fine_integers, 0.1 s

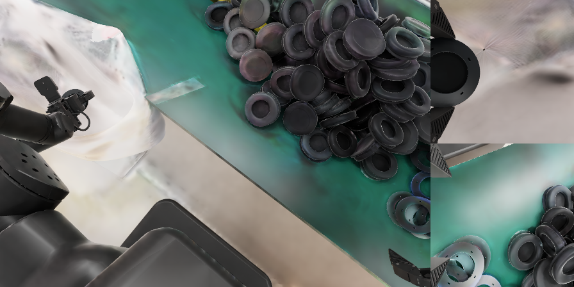R 409 -332 86, 22 38 -90, 87 -50 0, 108. L 187 719 -187, 21 57 -80, 94 -35 -1, 95. Camera 149 25 793, 23 18 -96, 62 -78 0
40871,-33171,8574,-24801,-14323,-5732,10780,18664,71892,-18729,-21996,-15227,-7294,9497

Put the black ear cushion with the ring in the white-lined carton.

40864,-33184,8552,-24806,-14329,-5728,10780,18796,71924,-18708,-21980,-15263,-7321,5419
